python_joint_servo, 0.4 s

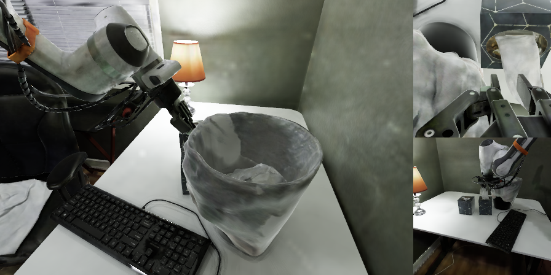R joints 9 21 -21 -115 -37 145 84, 639 -194 210, 17 -48 -86, 92 39 -4, 28. Camera 173 -432 522, 78 33 -53, 39 -92 -1
arm.servo_j([0.152, 0.359, -0.369, -2.000, -0.642, 2.539, 1.469])
arm.gripper.move(0.028)

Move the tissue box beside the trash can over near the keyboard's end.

arm.servo_j([0.177, 0.342, -0.446, -2.148, -0.809, 2.716, 1.606])
